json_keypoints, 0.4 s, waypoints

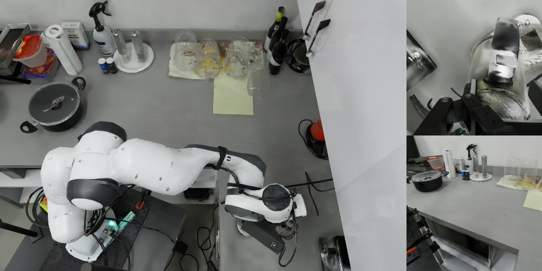R 212 -645 288, 10 -17 -98, 28 95 -14, 62. Camera -71 -490 1360, 42 16 -89, 36 -93 0
{"arm": {"points": [200.3, -624.5, 406.1, 200.5, -684.0, 294.0, 223.2, -605.5, 282.7]}}

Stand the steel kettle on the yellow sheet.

{"arm": {"points": [215.2, -632.0, 330.8, 210.9, -692.0, 219.2, 239.8, -616.1, 207.4]}}
